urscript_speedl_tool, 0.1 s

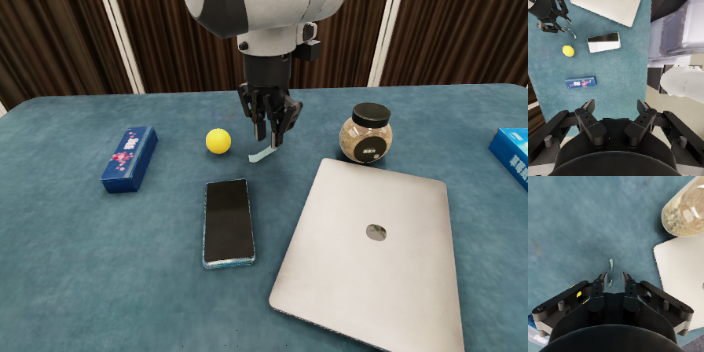R 0 299 448, 0 100 -3, 72 -2 -69, 32. L -261 42 234, -3 100 0, -5 0 -100, 85. Camera 352, -2 67 74, 100 3 0

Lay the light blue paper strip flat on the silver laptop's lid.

speedl(in_tool([-0.002, 0.000, 0.029, 0.00, 0.00, 0.00]), a=5) # right
rq_move(158) # right
speedl(in_tool([0.000, 0.000, 0.000, 0.00, 0.00, 0.00]), a=5) # left
rq_move(0) # left
